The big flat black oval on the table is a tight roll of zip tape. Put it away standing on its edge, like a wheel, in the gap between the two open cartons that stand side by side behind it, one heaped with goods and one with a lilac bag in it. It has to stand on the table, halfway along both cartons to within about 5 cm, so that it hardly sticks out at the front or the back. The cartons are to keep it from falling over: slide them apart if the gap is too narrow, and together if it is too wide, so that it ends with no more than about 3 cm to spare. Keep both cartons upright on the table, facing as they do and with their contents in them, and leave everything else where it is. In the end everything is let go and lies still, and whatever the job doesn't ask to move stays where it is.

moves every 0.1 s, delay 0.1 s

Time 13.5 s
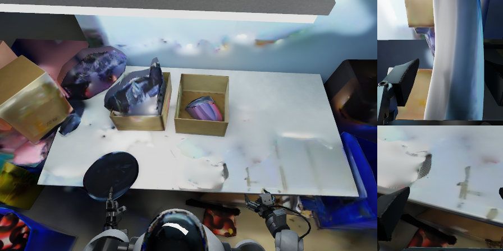C561 R582787314481561577598503521099e573737168 L397823327489500599503600501058e375744215

L500501500500500500460
L500501500500500500460
L500501500500500500460
L500500500500500500460
hold
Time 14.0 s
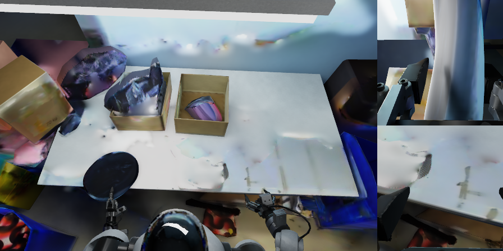C561 R582787314481561577598503521099e573737168 L397823327489499599503600501048e374743215

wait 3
L500495500
L500490501
L501476504499500498490
L502463508499499496490
L513455520498500491490e482469502
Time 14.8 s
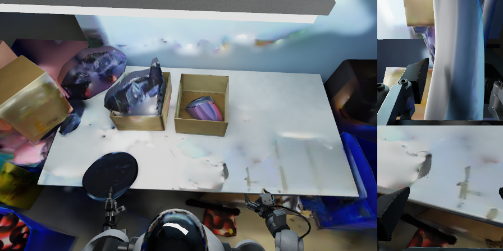C561 R582787314481561577598503521099e573737168 L396819326488506599505600495048e371737216

L524450532498502486490e482471507
L529449540497503484490
L530450542496503484490
L533452540496502483490
L533452538497501483490e491485513
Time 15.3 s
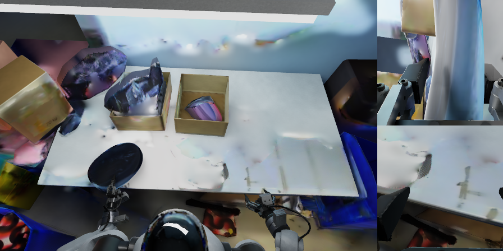C561 R582787314481561577598503521099e573737168 L408804341493524597530593479047e363725222

L533453535497500483490e495493508
L532453532497499484490
L532454528498497484490
L532453526498496485490
L532455522498495485490
